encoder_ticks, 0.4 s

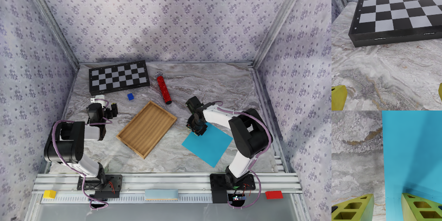R joints 30 98 52 -36 -3 69, 262 -145 8, 10 11 -99, -63 -76 -15, 28. L joints 0 90 22 41 -8 -2, 380 333 66, 87 16 -46, 16 -99 -4, 93. Camera -173 -7 955, 51 1 -86, 0 -100 -1
2386,3163,2645,1638,2012,2831,28,2043,3077,2298,2517,1958,2025,93

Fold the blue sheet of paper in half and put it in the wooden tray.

2378,3164,2630,1655,1998,2815,17,2043,3077,2298,2517,1958,2025,93
